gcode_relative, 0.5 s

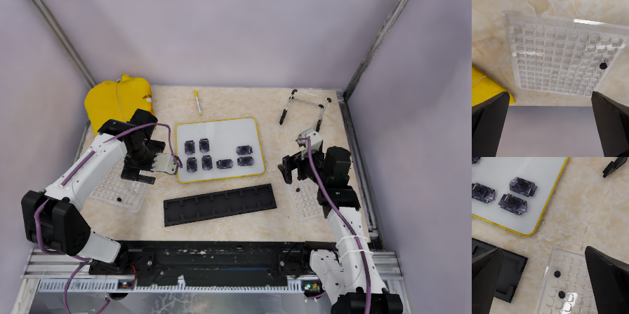R 296 -242 190, 78 45 -44, 50 -86 0, 87. L 292 260 149, 10 3 -99, -98 16 -9, 87. Camera -82 -48 931, 46 -2 -89, 0 -100 2

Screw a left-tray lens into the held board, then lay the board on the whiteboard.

M2
